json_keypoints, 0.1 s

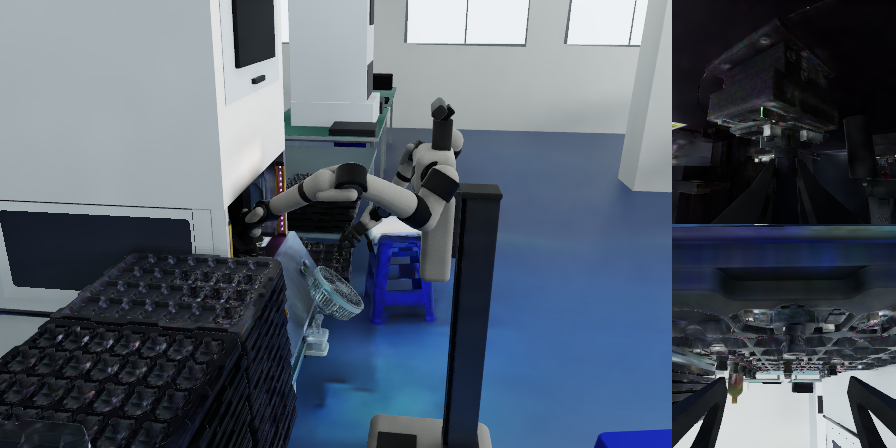R 352 -475 -142, 74 4 -67, -6 100 -1, 77. L 611 125 69, 55 -45 -71, 63 78 0, 13. Camera 66 1790 782, 13 -93 -34, -99 -13 0
{"right": {"points": [263.7, -479.2, -60.9, 355.0, -523.4, -141.4, 349.6, -426.2, -142.0]}, "left": {"points": [545.1, 178.9, 153.7, 621.3, 138.3, 68.8, 600.4, 112.7, 68.7]}}

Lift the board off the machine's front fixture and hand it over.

{"right": {"points": [263.6, -479.3, -60.9, 355.0, -523.9, -141.4, 349.4, -425.8, -142.0]}, "left": {"points": [545.1, 178.9, 153.7, 617.2, 133.2, 68.8, 604.5, 117.7, 68.8]}}
